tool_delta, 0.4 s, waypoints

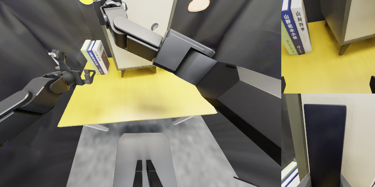R -154 99 506, -41 0 91, 91 1 41, 28. L -294 290 311, 14 43 89, 99 0 -16, 99. Base. Camera 601, -1 86 51, 100 1 0

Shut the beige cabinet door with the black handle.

R500501502499500500532 L500500500500500500501
